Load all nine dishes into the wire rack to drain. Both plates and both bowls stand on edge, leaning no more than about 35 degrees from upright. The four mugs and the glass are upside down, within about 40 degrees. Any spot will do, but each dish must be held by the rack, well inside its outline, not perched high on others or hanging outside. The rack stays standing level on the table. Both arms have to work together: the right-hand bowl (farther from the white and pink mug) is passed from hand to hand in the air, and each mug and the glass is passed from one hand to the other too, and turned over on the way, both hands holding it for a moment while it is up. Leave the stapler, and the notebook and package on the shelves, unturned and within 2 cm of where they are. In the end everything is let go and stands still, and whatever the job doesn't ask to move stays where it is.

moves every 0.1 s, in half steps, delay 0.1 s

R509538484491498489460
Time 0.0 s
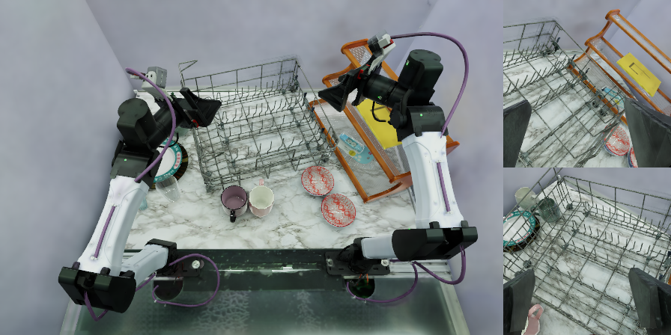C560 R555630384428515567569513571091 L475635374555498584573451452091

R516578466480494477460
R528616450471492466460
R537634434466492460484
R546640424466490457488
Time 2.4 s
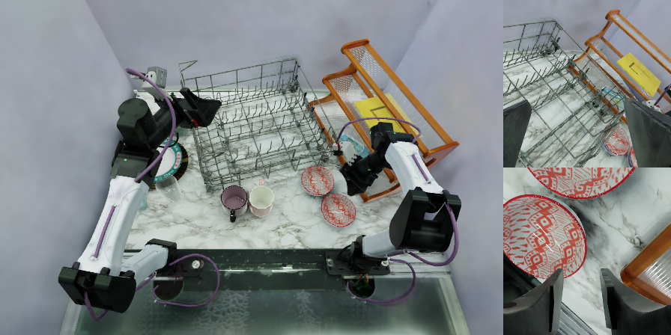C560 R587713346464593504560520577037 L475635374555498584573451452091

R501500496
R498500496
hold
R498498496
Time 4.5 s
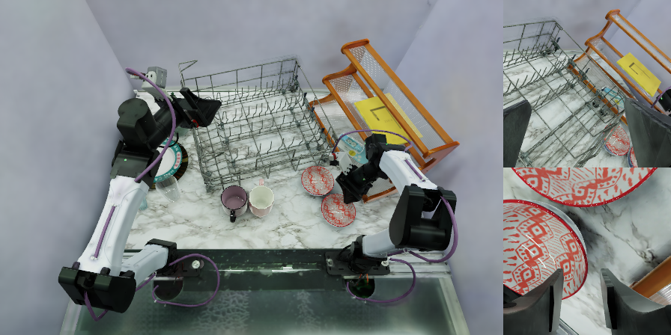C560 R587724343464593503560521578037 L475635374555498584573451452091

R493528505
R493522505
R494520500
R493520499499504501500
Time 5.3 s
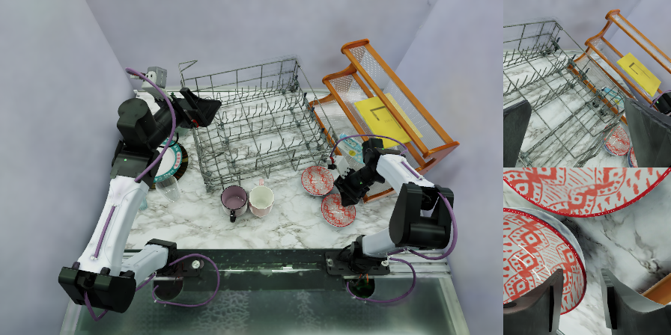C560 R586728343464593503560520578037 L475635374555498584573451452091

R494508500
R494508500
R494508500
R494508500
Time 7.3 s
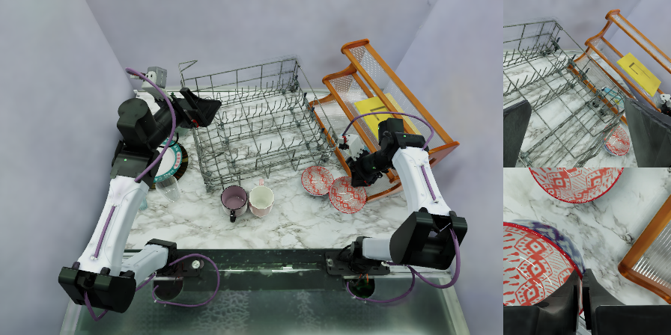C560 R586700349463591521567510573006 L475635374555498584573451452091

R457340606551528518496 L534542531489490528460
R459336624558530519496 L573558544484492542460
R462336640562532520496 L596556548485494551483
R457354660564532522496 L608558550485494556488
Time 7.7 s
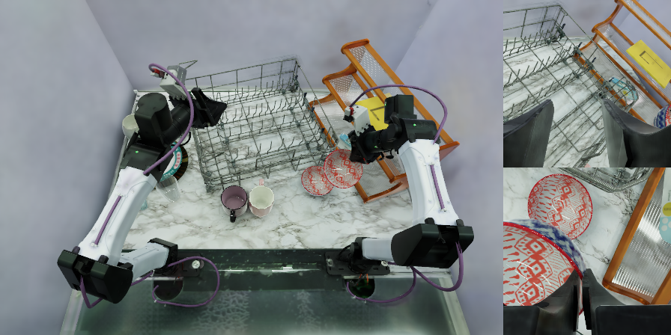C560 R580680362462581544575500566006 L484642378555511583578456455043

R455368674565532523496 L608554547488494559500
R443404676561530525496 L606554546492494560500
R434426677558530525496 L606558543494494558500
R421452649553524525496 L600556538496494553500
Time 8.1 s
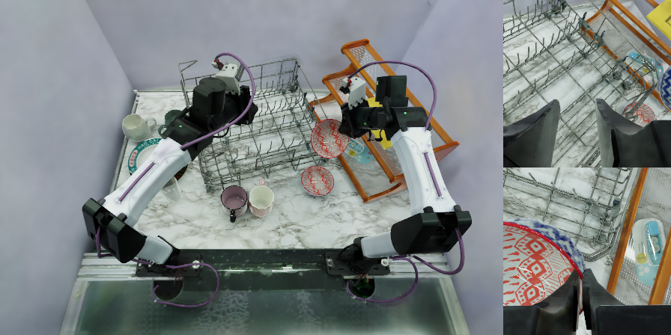C560 R571671382460568562582497557006 L506652384552532579585474454036

R412474620544520526496 L593550534499496547500
R423488581534514522496 L572534527502496537500
R436486561529512518496 L556518521503496527500
R463464550529510512496 L526502513504496517500
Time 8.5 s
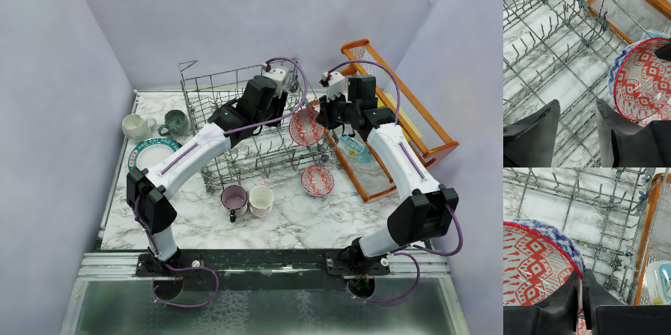C560 R556677394457560568584500554006 L524663389545545577588492454036

R487448545529512510496 L506488508505496510500
R500440543529510507496 L493482505506498505500
R504442538527510505496 L495480503506498502500
R505446534524508506496 L496480504
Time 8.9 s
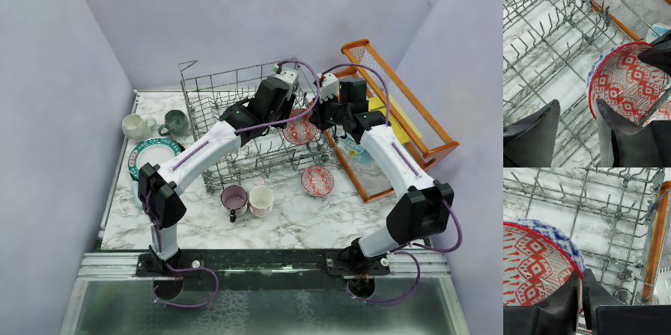C560 R553679395457557570585501552006 L527665389541548577589497454036

R505448531524508506496 L497478503
R505452528522506506496 L499480504
R501458523519504503496 L500486503
R500466516514502502496
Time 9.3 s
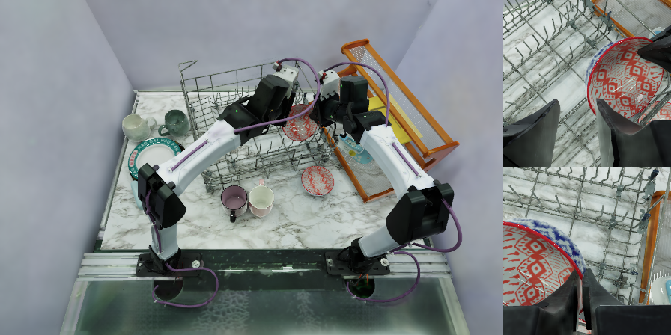C560 R553676398458553574586499550006 L526662390541546579589498455036

R501472508511502502496
R500478503507500501496 L501504499
R500482500 L500504500
R500486497
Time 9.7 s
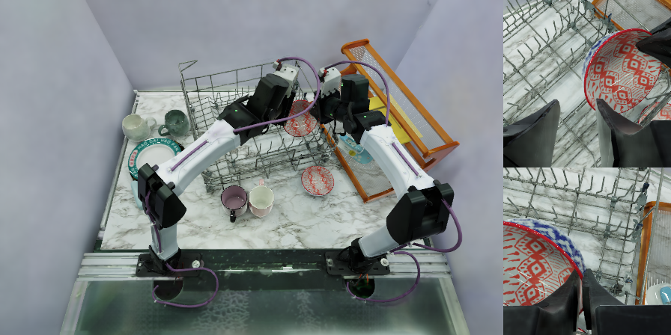C560 R553674400458549576587498549006 L526661390541546579589498455036

R500488497
R500488497 L501504499
R500488497
R500488497
R500490497
R499494499
hold
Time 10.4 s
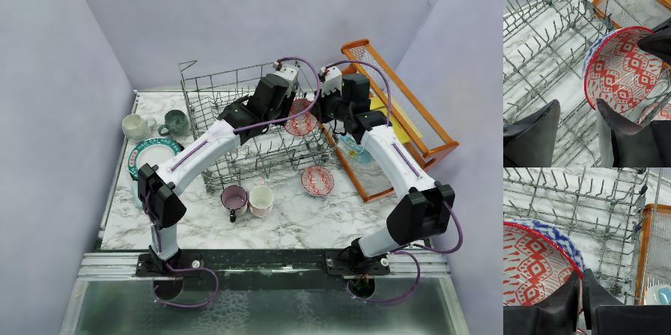C560 R553672400458548577587497549006 L526661390541546579589498455036

hold
R500504497
R500504497
R499504499
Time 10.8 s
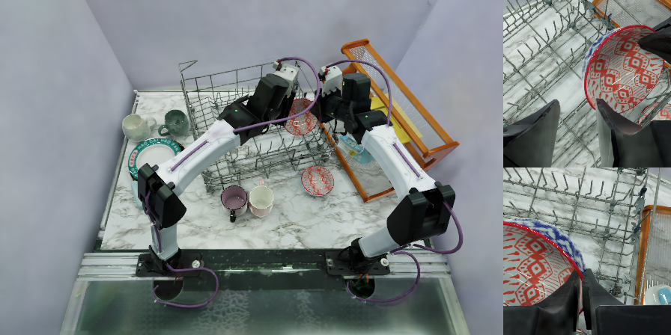C560 R553672400458548577587497549006 L526661390541546579589498455036

hold
hold
hold
L511514502499498501500
L524522503500494503500
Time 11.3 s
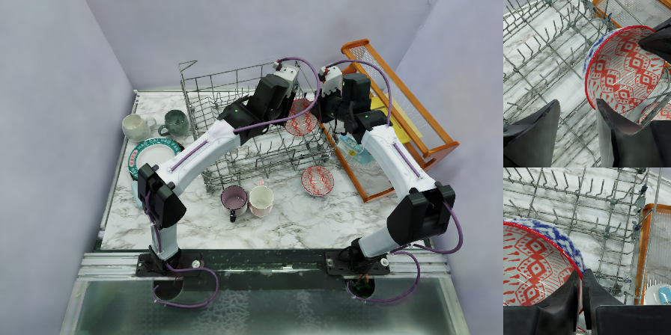C560 R553672400458548577587497549006 L526662390541546579589498455036

L528532514500492503500
L528534522500492503500
L520520531501492499500
L515502532505492494500
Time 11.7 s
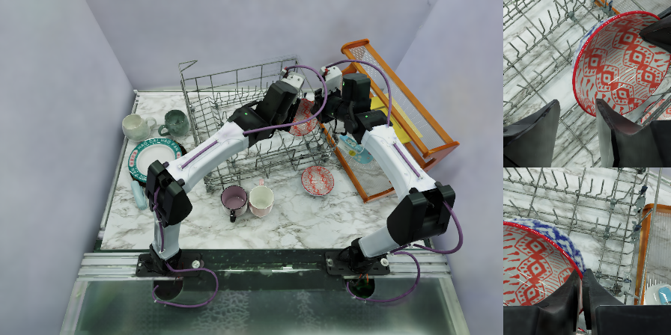C560 R553672400458548577587497549006 L530670390537551578590502456036

L513482528508492491500
L511474526509492490500
L510474525508492488500
L510480525506494490500
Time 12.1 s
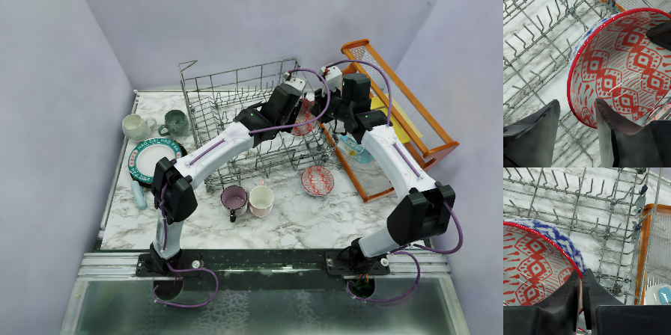C560 R553672400458548577587497549006 L531674393535551578590503457036

L509484526505494491500
L509484526507494493500
L506480524507494493500
L503474521508494491500
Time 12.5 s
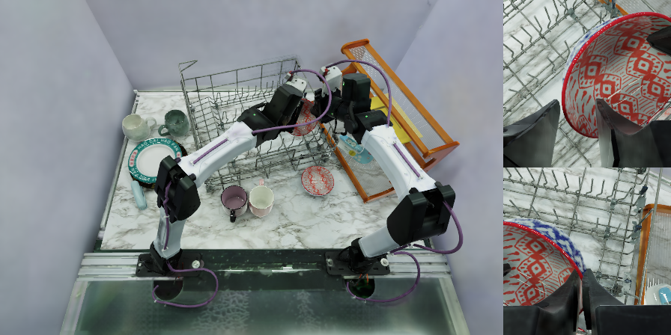C560 R553672400458548577587497549006 L532676394535552578590504457036

L500470518506494490500
L500468518506494490500
L498470517505494491500
L498470517505494491464
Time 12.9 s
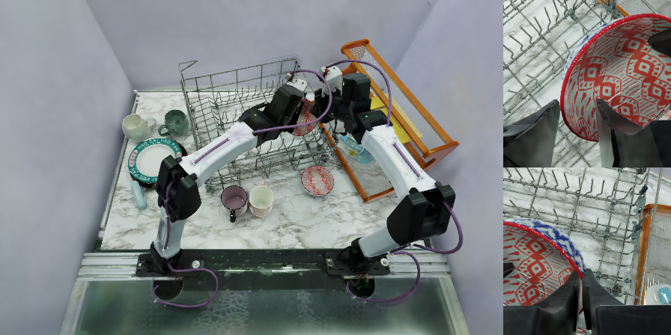C560 R553672400458548577587497549006 L533676394535551579591503458036

L498474514507496493464
L499486510504498496477
L510492498503504497494
R501504499 L510494498501504499494
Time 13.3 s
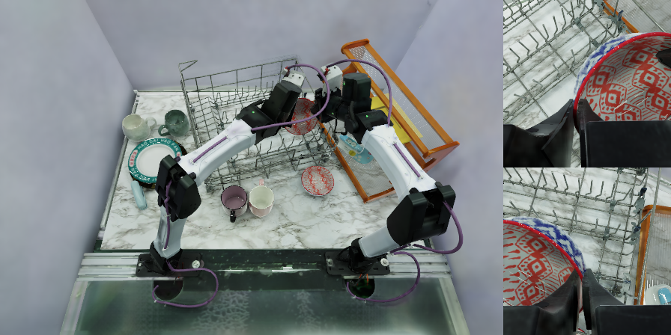C560 R553672400458548577587497549006 L531673397533549581592501462007

R501504499 L510494498501504499494
R501504499 L508492497
R500504500 L507494498
R500504500 L506494500
R501504499 L504494501
R500504500 L503494500
R499504499 L503494500
R499504499 L503496500
R499504499 L501494501
R499504499 L500496500
R500506497 L503496500
R500506497
R500506497
R500506497
R500506497
R500506497
R500506497
R500506497
R500506497
R500506497
R500506497
R500506497
R500506497
R500506497
R500506497
R500506497
R500506497
R500506497
R500506497497500500524
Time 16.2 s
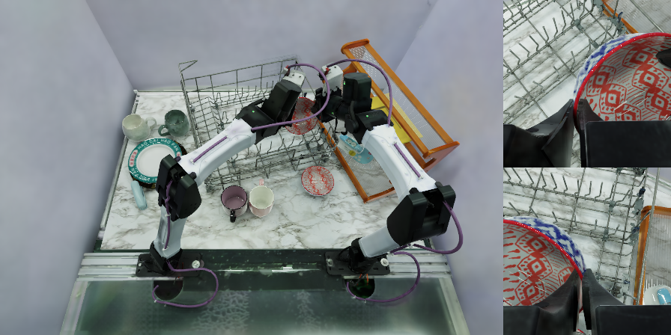C560 R553671400458547577587497549006 L531673397533548581592501461007

R500504497499500499524
R511494475496498496520 L486508525509504508495
R527480454493498493500 L465522552517504520495
R539480423490498481508 L445514571526504537495
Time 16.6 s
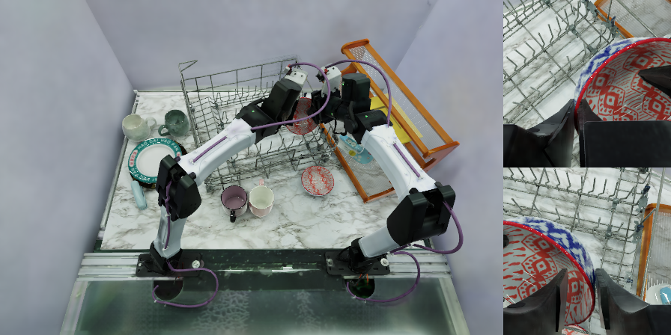C560 R553673398457550576586497550029 L533671398537546581590502457006

R541478400494496471508 L424512582533500550495
R529512386490490459506 L416504586536498562495
R520556387486488450500 L418498577538498569495
R513608389475486443500 L425494567537498573495
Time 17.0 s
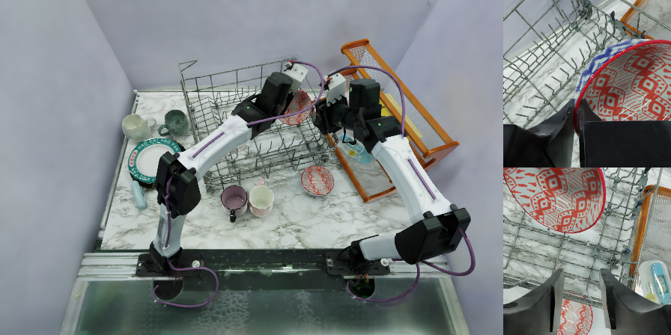C560 R555669384459555572583489555036 L527668408534538586585526454006

R516632397471486439500 L427490564537498573495
R519628400474486439500 L426486565538496571495
R521614401479486439500 L423480568538494569495
R518600401484482443500 L427502564532490563495
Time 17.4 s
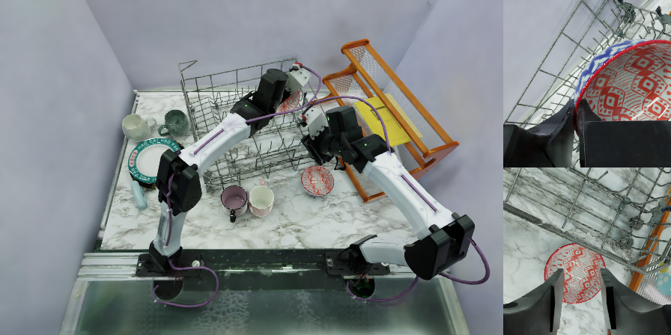C560 R553688366467575557569478569036 L521664417529529591570559459006

R517594405487482446500 L434530559525488557495
R518590422490484451500 L446574540510488546495
R516586437492486458500 L458606524499490537495
R526576464497494468500 L465592512494490524495
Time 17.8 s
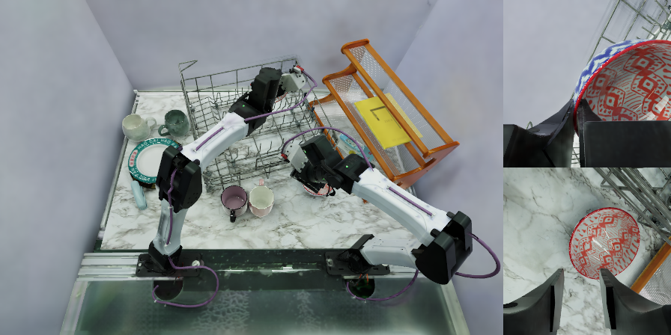C560 R551703349478586546551470581036 L515664425523522595554579469006

R533566487497500476500 L469562508495490514495
R530542505500504484500 L471532506499488507495
R519518517505506491500 L469518505499488504495
R514504520507506493500 L469522502499488504495
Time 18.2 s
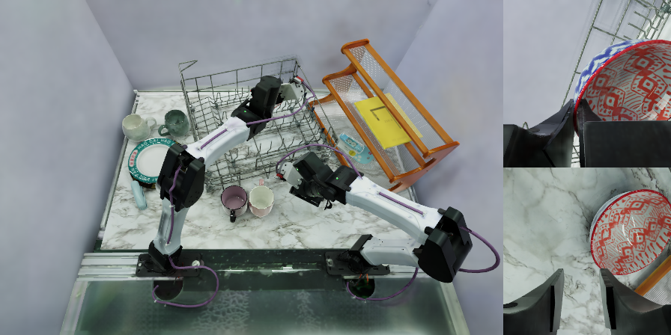C560 R553713343485590541543469585036 L515670425522523595548582469006

R512504519505508494500 L467528501496488504495
R515504516504508493500 L470526500496490504495
R514506515504508493500 L476516500496492504495
R513506512502506494500 L486498501
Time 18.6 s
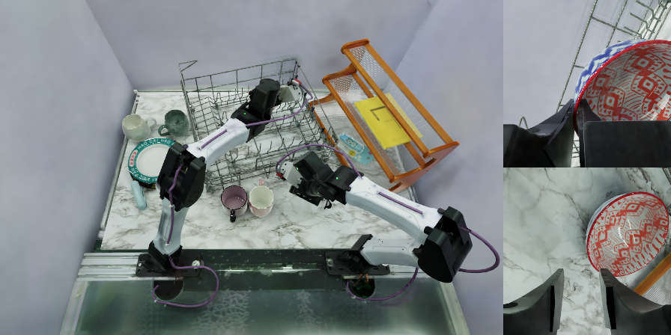C560 R553712344485589542543467584036 L512674426518525595547583469006

R509504508501504496500 L496494496
R507502504 L501494496
L504494496
L504494496
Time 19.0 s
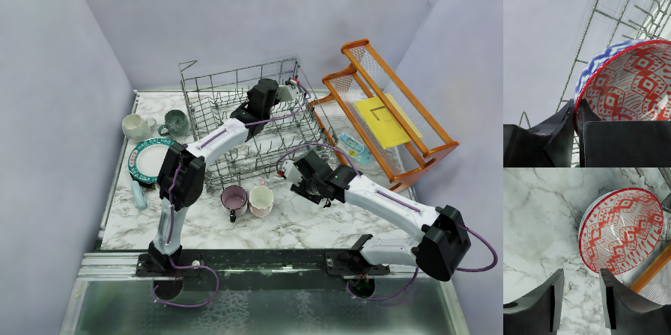C560 R555713346488589544544465583036 L510674426516525596547583471006

L504496496
L504494496
L504494496
L503492497
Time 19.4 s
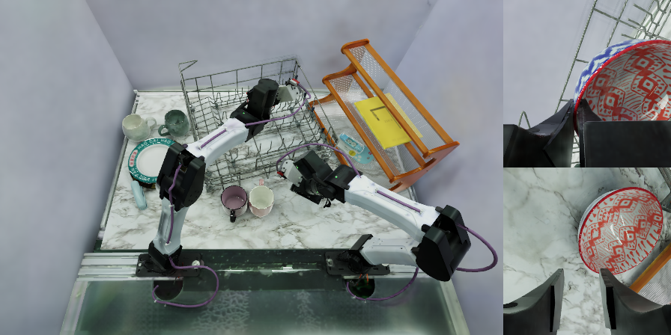C560 R555713346488589544544465583036 L510675426516526595547583470006

L503492497
L501490499
L503490500
L501490499
L501490499
L501490499
L500490500
